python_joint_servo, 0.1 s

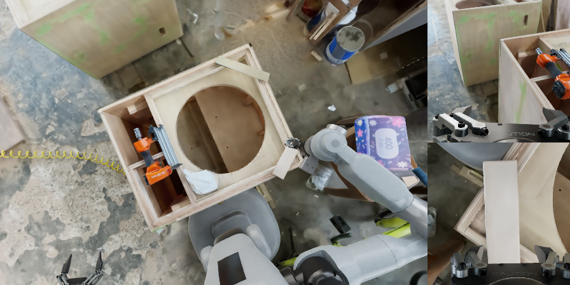R joints -140 5 103 118 -5 11 -82, 293 -405 811, 1 3 -100, 83 56 2, 74. L joints 137 -50 -112 -122 -58 31 46, 296 457 954, 76 -29 -58, -36 -93 0, 101. Camera 419 -96 1807, 4 -2 -100, -43 -90 0
right.servo_j([-2.442, 0.093, 1.799, 2.068, -0.081, 0.191, -1.434])
right.gripper.move(0.074)
left.servo_j([2.386, -0.876, -1.958, -2.127, -1.014, 0.535, 0.795])
left.gripper.move(0.101)

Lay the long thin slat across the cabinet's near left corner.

right.servo_j([-2.437, 0.017, 1.796, 1.927, 0.012, 0.123, -1.349])
